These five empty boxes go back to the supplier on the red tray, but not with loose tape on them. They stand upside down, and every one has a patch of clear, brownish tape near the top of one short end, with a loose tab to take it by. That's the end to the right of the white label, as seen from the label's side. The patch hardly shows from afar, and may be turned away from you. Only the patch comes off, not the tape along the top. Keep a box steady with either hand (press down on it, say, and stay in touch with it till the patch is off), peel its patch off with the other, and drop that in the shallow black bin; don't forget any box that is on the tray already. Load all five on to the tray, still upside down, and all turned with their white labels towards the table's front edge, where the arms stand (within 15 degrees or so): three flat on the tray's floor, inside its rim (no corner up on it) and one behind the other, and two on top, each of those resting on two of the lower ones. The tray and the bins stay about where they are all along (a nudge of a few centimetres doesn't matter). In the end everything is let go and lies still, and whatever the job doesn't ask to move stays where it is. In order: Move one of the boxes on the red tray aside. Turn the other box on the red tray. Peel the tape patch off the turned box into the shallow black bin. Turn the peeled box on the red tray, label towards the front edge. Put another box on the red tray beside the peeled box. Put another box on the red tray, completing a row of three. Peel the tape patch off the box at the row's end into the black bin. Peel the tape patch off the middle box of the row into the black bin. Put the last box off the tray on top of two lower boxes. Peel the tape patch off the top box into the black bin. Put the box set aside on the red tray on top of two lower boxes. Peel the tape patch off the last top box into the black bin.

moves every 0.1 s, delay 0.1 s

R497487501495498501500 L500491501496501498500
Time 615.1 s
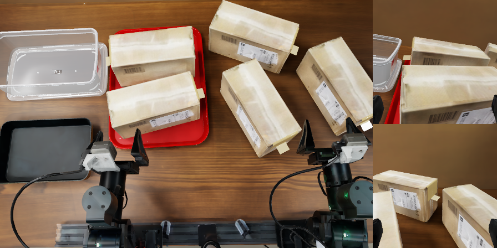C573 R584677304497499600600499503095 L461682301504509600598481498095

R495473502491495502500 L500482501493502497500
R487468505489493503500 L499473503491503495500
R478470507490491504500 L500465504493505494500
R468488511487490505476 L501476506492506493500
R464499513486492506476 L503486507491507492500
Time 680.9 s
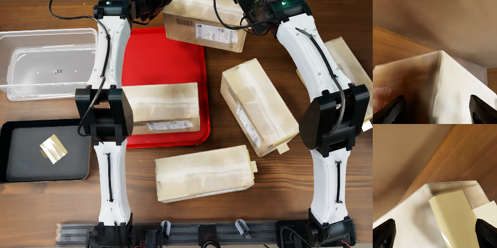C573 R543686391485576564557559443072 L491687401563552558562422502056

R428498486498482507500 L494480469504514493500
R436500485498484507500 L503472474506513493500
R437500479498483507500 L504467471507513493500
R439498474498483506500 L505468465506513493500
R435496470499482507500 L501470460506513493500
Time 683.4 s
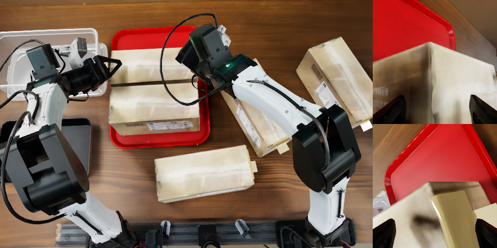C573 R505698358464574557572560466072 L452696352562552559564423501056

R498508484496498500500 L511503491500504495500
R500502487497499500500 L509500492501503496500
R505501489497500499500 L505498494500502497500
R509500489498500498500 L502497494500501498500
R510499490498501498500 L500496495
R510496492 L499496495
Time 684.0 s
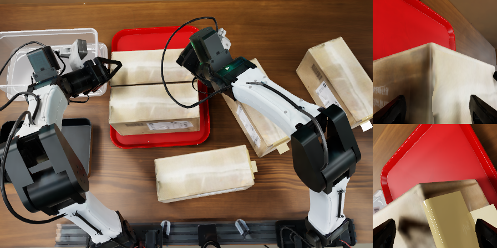C573 R505700357465575556572560465072 L452697351562551559563422501056

R510493495500500500500 L499496496
R509491496 L498495497501502498500
R511489498501500501500 L497495498501503498500
R510488499 L496495499502503499500
R509489497 L497497500502502499500
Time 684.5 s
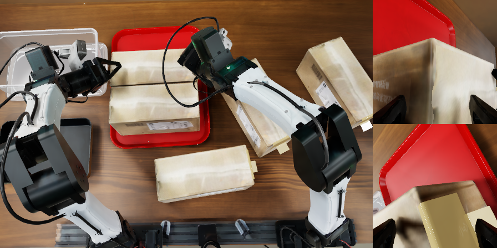C573 R506700357465575556572560464072 L451696350563553557563422502056

R506489495 L499500499502502498500
R504489494 L500501499501502498500
R504489494 L500501499501502498500
R504490494
R504492495
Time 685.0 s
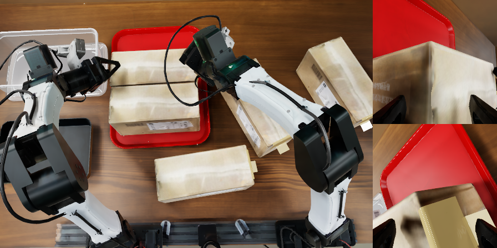C573 R507698358465575557571560464072 L451696351564552557563422501056

R503498497
R502503497
R502505498
R501504498
hold
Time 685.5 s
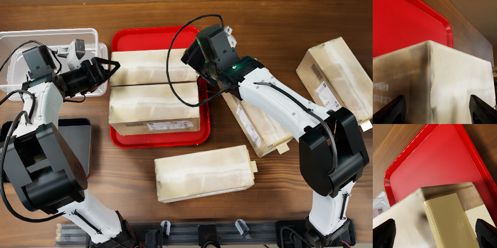C573 R508696357464574557571561465072 L451696350565551557562421499056

hold
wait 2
R499480501504502501500 L503483499501502500500
R497460501507504502500 L506467498501505501500
R504450493509506502500 L513454501503509501500
R513447488511510503500 L520448504506512502500
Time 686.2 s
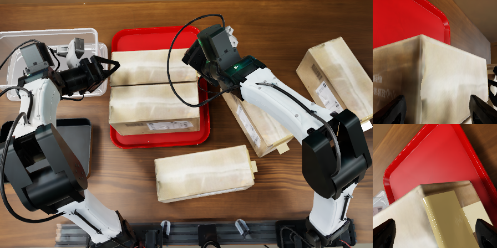C573 R509693356465574557572561465072 L452691349567552553560420503056

R519457479511511504479 L531459504508513503500
R524474473509512503479 L544472503507515503500
R522488476507511502490 L545484499504513502500
R523494476506511502500 L545489500504512502500
R524496474507511502500 L545495501503511501500
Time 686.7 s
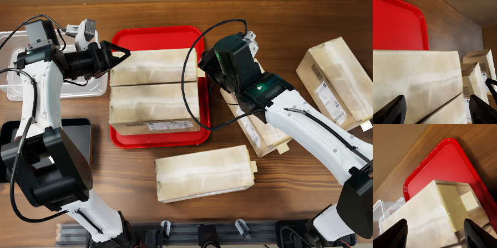C573 R518679346469564570566568467051 L463680350574551544561421490056

R527495472507512503500 L548498502502512501500
R528495472508512503500 L550498503502512501500
R529496472508512503500 L549501502502511501500
R529499472508512503500 L549503500501511500500
R519500483506510502500 L534503500499507500500
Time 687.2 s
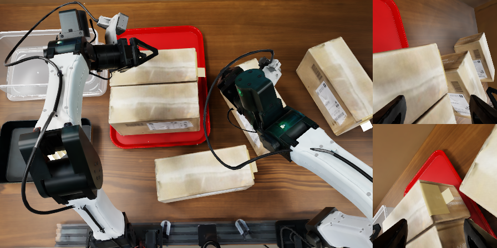C573 R530677333475556579560573468051 L481679351580551533559422478056

R519501483505510502500 L534503500498507500500
R522502479506510503500 L538502499498508500500
R527503473507511503500 L547503496498511500500
R519499483506509503500 L537503495497508500500
R520501483505510502500 L534503497498508500500
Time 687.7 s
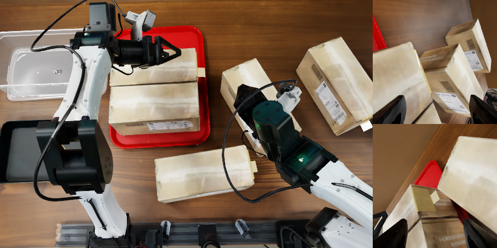C573 R539678322480549585556577469051 L496680351583551523555422471056

R523505479504510502500 L536502499499508500500
R528507473505511502500 L544501499499510500500
R523505481504510501500 L538502496499509500500
R524505481504510501500 L538503496499509500500
R526506477505510501500 L539503497499510500500
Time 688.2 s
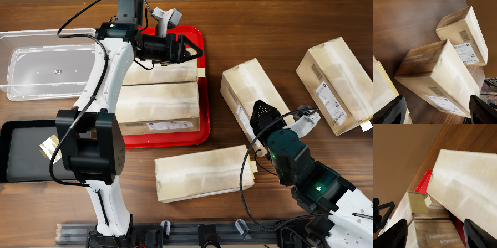C573 R548678312486543589551580469051 L509680351585551513552422466056

R530505472506511502500 L547504498500512500500
R530504474507512503500 L548506496500512499500
R528504478506512503500 L544506496501511499500
R525504482506511502500 L536505496500510499500
R521503486505510502500 L530503496500508500500
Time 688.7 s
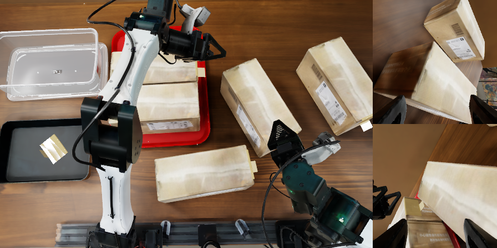C573 R558680301492536593547584472051 L524682352586551501547421460056

R517502490504509502500 L524502496501507499500
R514502493503508502500 L521503496501506499500
R512503494503507501500 L518504496501505499500
R510504495503506501500 L517506495500505500500
R509504495503506501500 L517506494500505500500
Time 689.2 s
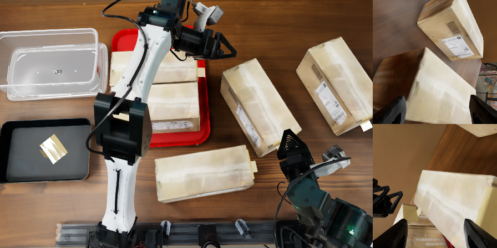C573 R563682296497532595544585472051 L530684353586551496544421457056

R508504495502506501500 L517505495500505500500
R508504495502506501500 L516505495500505500500
R508502496502505501500 L515505495500504500500
R506501498502505501500 L513504494501504499500
R504499500502504501500 L511502494500503499500
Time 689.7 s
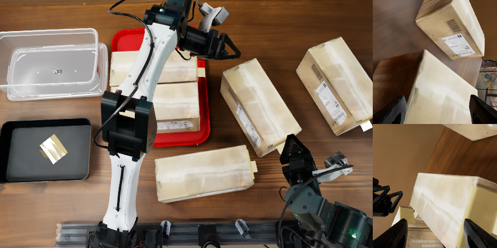C573 R566684294499531595543586472051 L533685353586551493543421456056

R503500500502503500500 L510502494
R502501500501503500500 L510502495
R502500500 L510502495
L510502495
L508502496
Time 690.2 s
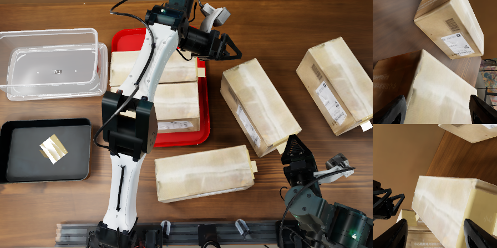C573 R566684294501530595541587472051 L534685352586550492542421456056

L505502498
hold
hold
hold
hold
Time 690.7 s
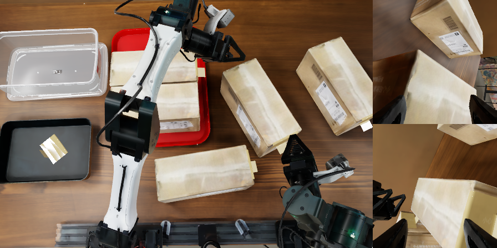C573 R567684294503530595541587472051 L536686351586550491541421455056

R496513505 L504514504500500501500
R493527511 L508527509501499502500
R493537512498499498500 L511535509
R496542507496497495500 L506539501497499503500
R497540503496496495500 L500541495495499503500
R495525506498497497500 L499528489496498503500
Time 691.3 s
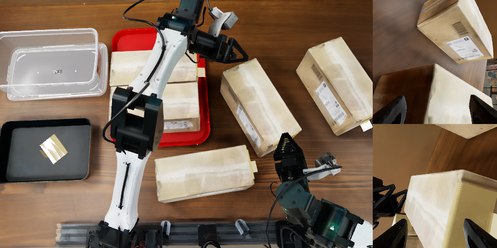C573 R564694297503528596537589473051 L539694355587549493540423451056

R492510511499497497500 L502514484497498503500
R489499512499496499500 L508499477495501501500
R486494510499494501500 L514483472495504498500
R483491506500492504500 L518486469493506497500
R479487504501490506500 L519488464490507496500
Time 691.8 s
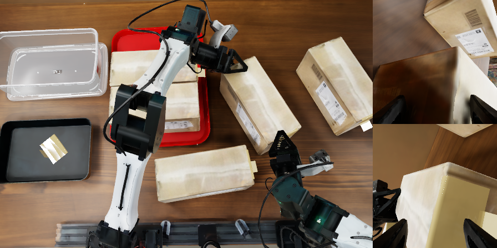C573 R564697300505528596539588472051 L540702352587549491540421454056

R480477503500490505500 L518469469493506496500
R481466501499489504500 L517450474495505497500
R479446503500486505500 L513429477496503496500
R479448505503487508500 L516431481500503493500
R477441506503485508500 L512422483500501493500
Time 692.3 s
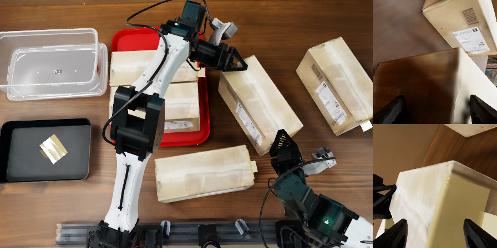C573 R563692300502532595544585471051 L539697351585552491543421457056

R474438508501480504500 L504415481497498494500
R475446508502482506500 L506427481497499493500
R470442509502478505500 L501418482497497492500
R469439510501474504500 L497413480497495493500
R471447508502477505500 L500426479496497492500
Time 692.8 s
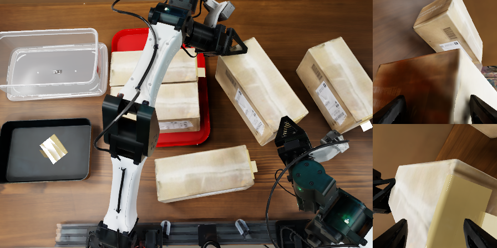C573 R561675303493533594547584473051 L535679354585553499548422459056

R467441508504474505500 L497418479498496492500
R467448511504471504500 L493428480497494492500
R466444517506468505500 L487435482496491492500
R465455512506469505500 L491448479495493492500
R463467514507467504500 L486461479494490492500
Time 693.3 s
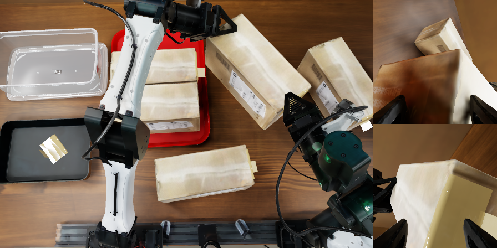C573 R559658311477533592548586481051 L526662357584553513554423466056

R464474519507466504500 L482472480494488493500
R466478515507469503500 L486477476492491493500
R464478517507468503500 L484476478494490493500
R463475521508467503500 L483476480496489492500
R467474517508470503500 L488477479495491492500
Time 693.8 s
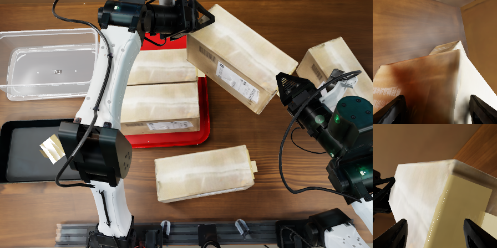C573 R554658323458532585550586491051 L512660361579553532560423478056

R464475517508470503500 L488477479495492492500
R462473518509470503500 L488478482497491492500
R462469521510470504500 L487480483497491492500
R459470519510470504500 L488481484496492492500
R457470519510471504500 L489481486497493493500
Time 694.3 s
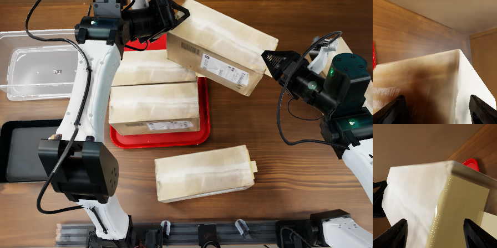C573 R548660337442535574551586499051 L498658363570552549563423492056

R454471520510470505500 L487482488498493493500
R461471509510475505500 L498482484498497493500
R459473508509475505500 L499484486498498493500
R456473511508475505500 L496486491499497493500
R451475517507473505500 L490488494499495493500
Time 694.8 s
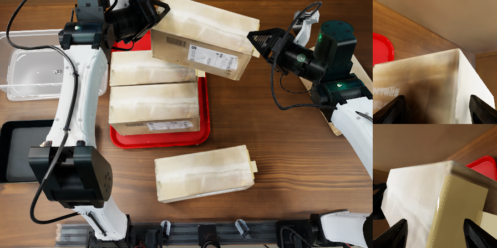C573 R540660351431533564549587508051 L486658367561552560564423503056

R457479503506476504500 L499488490498498493500
R456479502506477504500 L499485493499499494500
R453476506507478505500 L497482498501499494500
R447475513507476505500 L490480504503498494500
R453479502506478505500 L498479502503500494500
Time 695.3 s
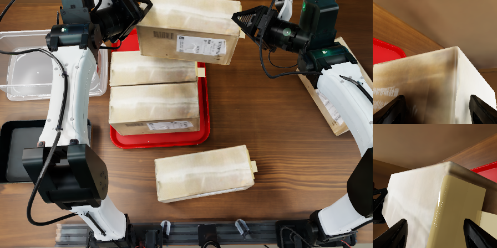C573 R532660363424534555548587513051 L476658370554552566563423510056

R453479501506479505500 L499485504501501494500
R450477503506480505500 L497492506499501494500
R444476509507479506500 L491496509497500494500
R451478499506480506500 L498498504496501494500
R452480499505482505500 L500495506498502494500
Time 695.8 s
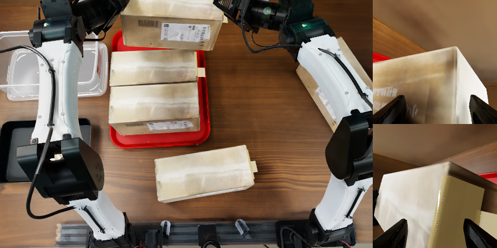C573 R521661374419534548547587517051 L465656375548551572561422514056

R450478502505483505500 L498491509499503494500
R445477507507483505500 L493490513500503494500
R446489503507483505500 L495505511500504494500
R451499498507484505500 L499520509499505494500
R457501493506486505500 L506524506498506494500
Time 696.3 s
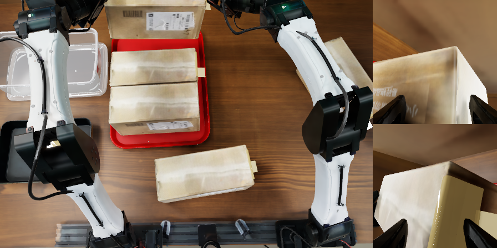C573 R511662384417533544545587520051 L455657382544550574560422517056

R464508488505486505500 L512529500498506494500
R469513484505487505500 L516532496499506495500
R472521480503487505500 L519536492498507495500
R473524476500486503500 L522526489498507495500
R474528477499487503500 L522525490498507495500
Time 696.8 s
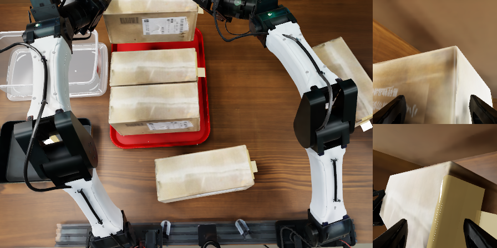C573 R508673388416531544544587523051 L451670385543550575560422518056

R474530478501487504500 L521529491498507495500
R474538478500488503500 L521536491497506495500
R475535478499488503500 L522533491496506495500
R478529475500489503500 L516536485496505496500
R482523472502490503500 L511539481498503497500
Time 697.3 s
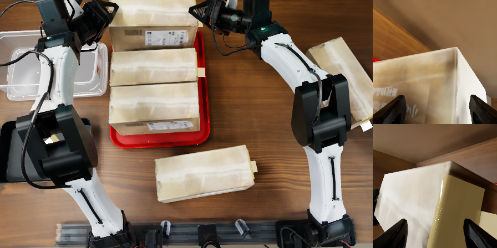C573 R508687387416531544544586523051 L451682385543549575560422517056

R484518471503491503500 L508539477498502498500
R486518476501492502500 L505535480497501498500
R487514482501492502500 L502526487498501498500
R491516487500493502500 L504523490497501498500
R492518487499494502500 L505522491496501497500
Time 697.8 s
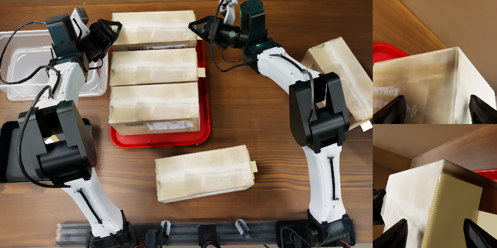C573 R507697383415530544544586525051 L450695381542550576560422518056

R494513490499495501500 L502515493496500498500
R496505493499496501500 L500507494497500499500
R499500496500497501500 L496501495498499499500
R502499497 L493500496498498500500
R504498498500498501500 L491498497498497500500
R505498498 L490497497498497500500
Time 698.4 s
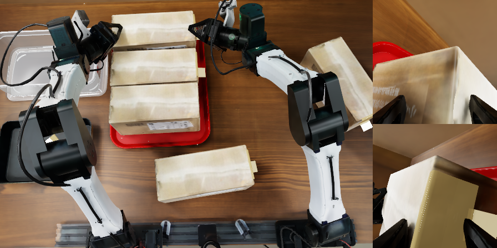C573 R507699383415530544544586525051 L450698381542550576560422518056

R506497496499498500500 L490496498
R507496493499497500500 L491495499499500500500
R507495491499496500500 L491494499499501499500
R507495492499496500500 L491495500
R507495493500497500500 L491495500
